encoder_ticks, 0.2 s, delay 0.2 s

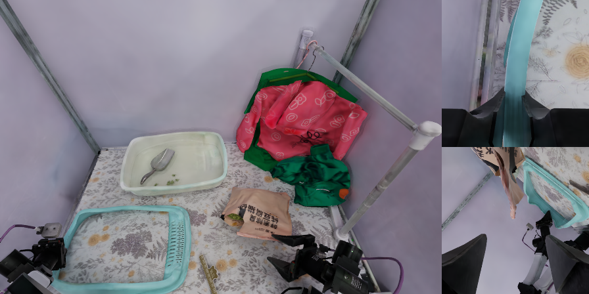R joints -39 30 27 -67 -58 61, 155 -222 173, 67 56 -49, -69 21 -69, 69. L joints 56 77 23 10 35 41, 226 517 48, 80 19 -57, 9 -98 -20, 15. Camera -54 -48 873, 67 -3 -74, -5 -100 -1
1609,2389,2355,1285,1383,2740,69,2686,2920,2309,2166,2445,2515,15

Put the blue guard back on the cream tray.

1609,2389,2355,1285,1383,2740,69,2735,2866,2297,2164,2532,2481,0
